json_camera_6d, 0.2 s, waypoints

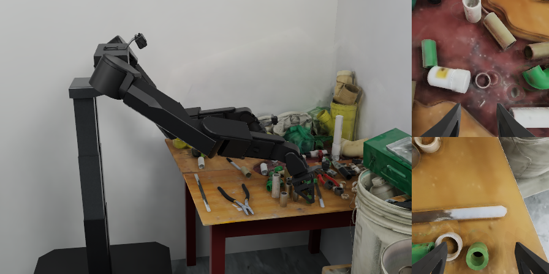R 367 204 1680, 45 86 22, -18 33 -93, 66. L 258 46 2028, 56 79 25, -5 33 -94, 35. Camera 797, 0 -94 -34
{"right": {"position": [0.367, 0.204, 1.680], "rotation": [0.874, -0.381, -0.301, -0.175, 0.330, -0.927], "gripper": 0.066}, "left": {"position": [0.258, 0.046, 2.028], "rotation": [0.825, -0.518, -0.227, -0.050, 0.333, -0.942], "gripper": 0.035}}

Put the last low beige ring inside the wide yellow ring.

{"right": {"position": [0.366, 0.205, 1.680], "rotation": [0.872, -0.384, -0.302, -0.175, 0.332, -0.927], "gripper": 0.067}, "left": {"position": [0.263, 0.062, 2.027], "rotation": [0.836, -0.500, -0.226, -0.057, 0.331, -0.942], "gripper": 0.036}}
